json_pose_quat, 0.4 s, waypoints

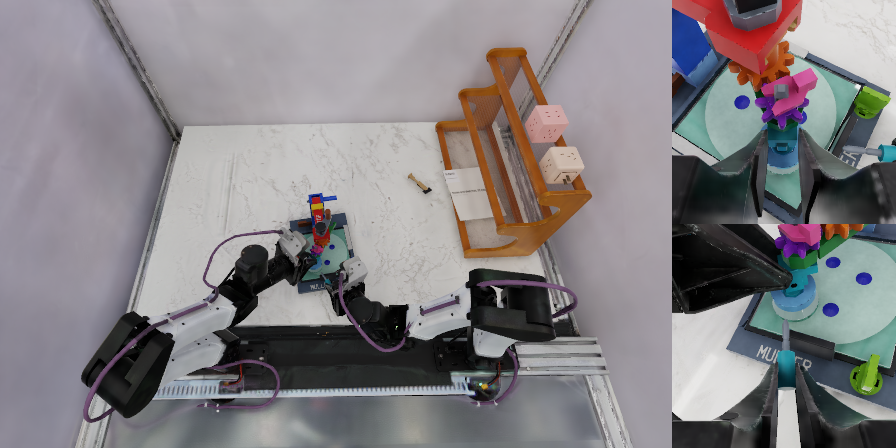R 162 46 77, 79 55 -27, 52 -84 -16, 11. L 234 101 85, 61 -73 -31, -77 -64 0, 20. Camera -167 28 953, 50 0 -87, -1 -100 -1
{"right": {"position": [0.162, 0.046, 0.077], "rotation": [0.228, -0.779, -0.173, -0.558], "gripper": 0.011}, "left": {"position": [0.234, 0.101, 0.085], "rotation": [0.249, 0.731, -0.345, 0.533], "gripper": 0.020}}

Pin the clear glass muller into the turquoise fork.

{"right": {"position": [0.181, 0.047, 0.072], "rotation": [0.254, -0.767, -0.215, -0.549], "gripper": 0.000}, "left": {"position": [0.232, 0.103, 0.086], "rotation": [0.248, 0.731, -0.346, 0.533], "gripper": 0.000}}
